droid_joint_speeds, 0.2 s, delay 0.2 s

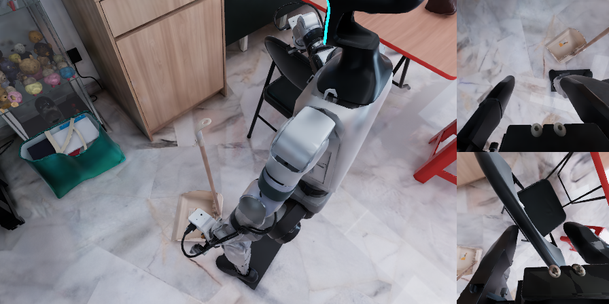R joints -30 -30 -38 20 2 77 -17, 228 -443 762, 10 -59 -80, -67 -64 38, 69. L joints -12 16 6 81 5 -10 -4, 159 264 543, 40 13 -91, -4 -99 -16, 69. Camera -64 447 1449, 32 -46 -83, -82 -57 0

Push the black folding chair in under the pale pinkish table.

[0.10, -0.21, 0.22, -0.31, 0.15, 0.27, 0.26, 0.00, 0.00, 0.00, 0.00, 0.00, 0.00, 0.00, 0.00, 0.00]
